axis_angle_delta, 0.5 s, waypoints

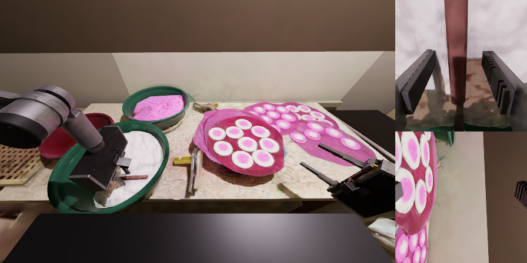R 371 -366 192, 78 62 -3, 2 1 100, 91. L 342 253 108, 0 0 -100, -100 -4 0, 37. Base. Head 0 45. Camera 143 -1 537, 70 0 -71, 0 -100 0

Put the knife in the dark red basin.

right position: 0.0 0.0 0.0; rotation: 0.63 0.08 0.78 0.1; gripper: 9.2
left position: -0.1 0.1 0.1; rotation: -0.56 0.51 0.65 0.1; gripper: 0.0
base: 0.0 0.0 0.0
